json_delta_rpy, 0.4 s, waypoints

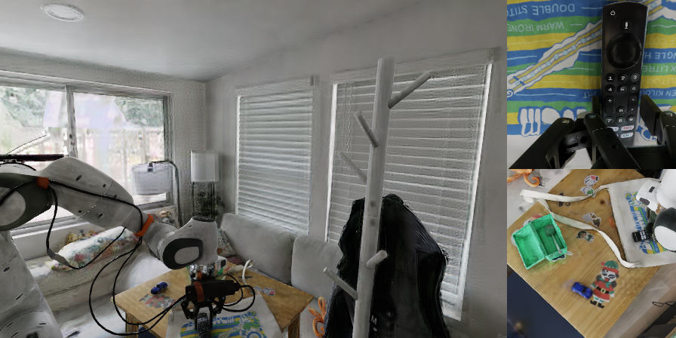R 415 -69 25, 0 1 -100, -89 46 0, 43. Camera -36 -735 621, 70 71 -13, 71 -70 2

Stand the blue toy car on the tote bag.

{"arm": {"position": {"x": 3.4, "y": -0.8, "z": -0.7}, "rotation": {"roll": -0.7, "pitch": 0.0, "yaw": -0.6}, "grip": 0.61}}
